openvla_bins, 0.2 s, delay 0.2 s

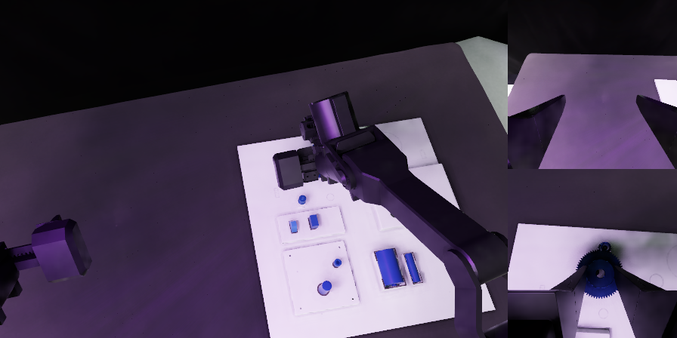R 121 -18 773, -9 -8 99, 97 -21 8, 29. L -282 75 503, -13 -38 91, 98 -21 5, 86. Camera 754, -1 -41 -91

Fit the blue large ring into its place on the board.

128 129 128 127 129 127 0 128 128 128 128 128 128 255
